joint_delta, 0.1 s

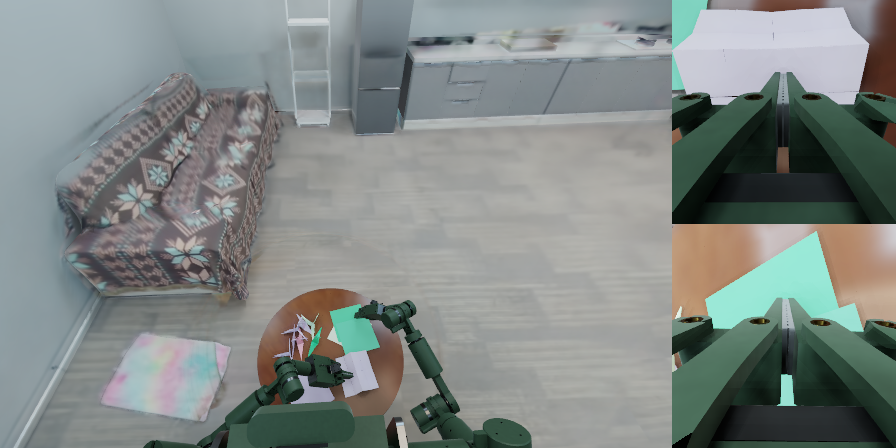R joints 133 -97 67 69 25 -78 -143, 586 -181 22, 38 44 -82, -7 -87 -49, 0. L joints -94 -112 150 -92 -5 75 20, 341 -121 20, 12 -63 -76, -98 -18 -1, 0. Camera -62 -45 1274, 69 -4 -72, -6 -100 0

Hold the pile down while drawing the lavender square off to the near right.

R501500499498500498500500 L525495509483520514498500
